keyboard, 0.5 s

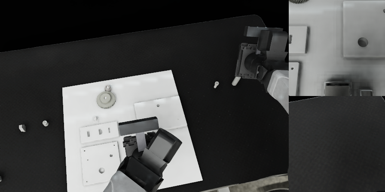R 316 692 447, 6 70 71, 100 -1 -8, 31. L -9 717 163, -13 81 57, 98 2 19, 29. Camera 763, 0 89 46, 100 0 0

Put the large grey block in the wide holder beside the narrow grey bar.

R> a1 f8 s3 k1 L> r1 x29
